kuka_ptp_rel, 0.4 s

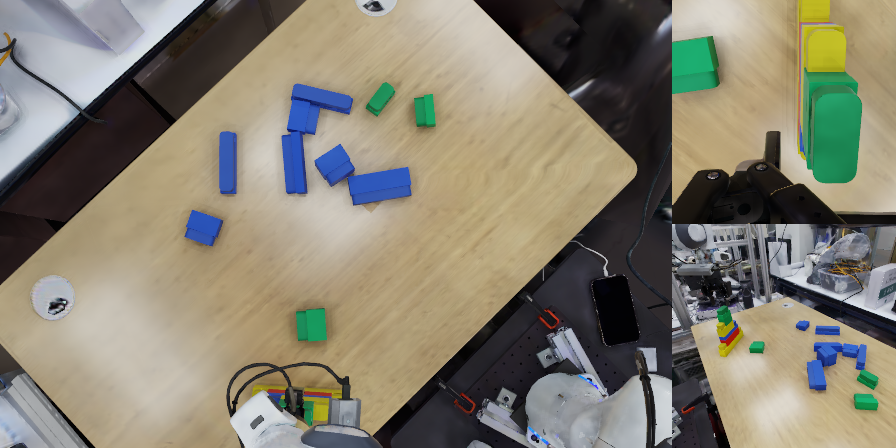R joints 17 -3 24 -127 2 125 -1, 386 348 233, -2 0 -100, -65 76 1, 68. Camera 520 119 1339, 5 -5 -100, -71 -70 0

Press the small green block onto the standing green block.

PTP_REL {A1 0.12, A2 -12.26, A3 -1.42, A4 -6.33, A5 4.92, A6 -5.43, A7 -4.04}
GRIP(79.2)
